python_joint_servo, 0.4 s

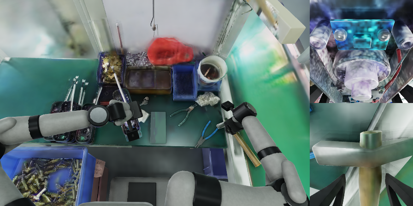R joints -19 82 -19 -109 23 69 -53, 370 -466 274, -1 0 -100, 45 -89 -1, 53. L joints -80 46 -79 -126 -33 6 -78, 386 27 402, 33 11 -94, -33 94 0, 72. Camera 79 -97 1108, 46 1 -89, 1 -100 0
right.servo_j([-0.337, 1.425, -0.328, -1.902, 0.402, 1.202, -0.919])
right.gripper.move(0.053)
left.servo_j([-1.401, 0.797, -1.381, -2.197, -0.568, 0.109, -1.363])
left.gripper.move(0.072)

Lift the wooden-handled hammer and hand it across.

right.servo_j([-0.322, 1.419, -0.325, -1.896, 0.401, 1.184, -0.898])
right.gripper.move(0.013)
left.servo_j([-1.434, 1.181, -1.369, -2.210, -0.544, -0.180, -1.224])
left.gripper.move(0.032)
